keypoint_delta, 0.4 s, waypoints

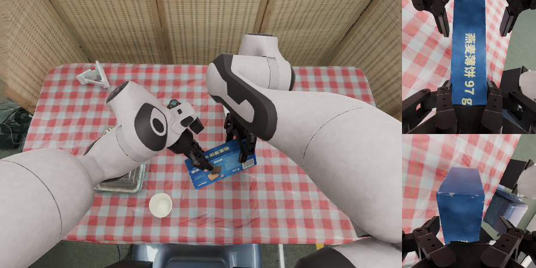R 103 685 208, -10 80 -59, 33 -53 -78, 84. L 17 691 180, 60 75 -27, 31 -53 -79, 42. Camera 863, 0 93 36, 100 0 0

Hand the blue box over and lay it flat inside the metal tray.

R511456535505504507503500498 L498497498488522531512480467
